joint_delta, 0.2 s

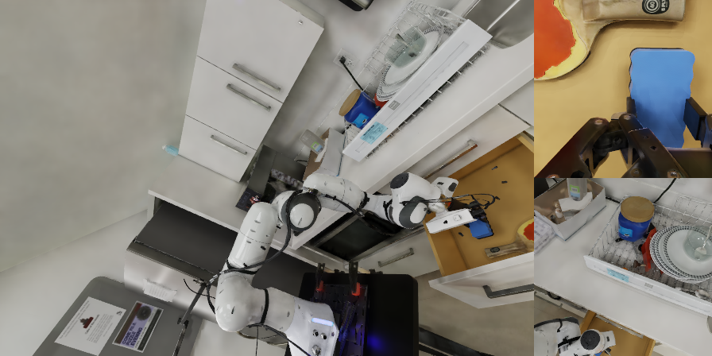R joints -30 84 -2 -85 1 169 -41, 476 -295 -312, -1 -1 -100, -15 99 -1, 47. Camera -13 -764 542, 50 85 -15, 31 -34 -89

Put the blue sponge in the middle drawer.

R487574513607501457493460
